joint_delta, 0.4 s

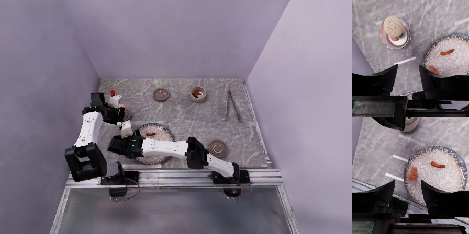R joints 82 140 133 -53 38 52, 161 247 113, 66 30 -69, 36 -93 -5, 78. L joints 12 77 59 -44 15 27, 298 338 134, 50 -16 -85, -31 -95 0, 65. Camera -177 20 954, 52 -2 -86, -1 -100 2

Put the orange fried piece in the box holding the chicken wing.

R506532531469528508501 L505472485504514502501
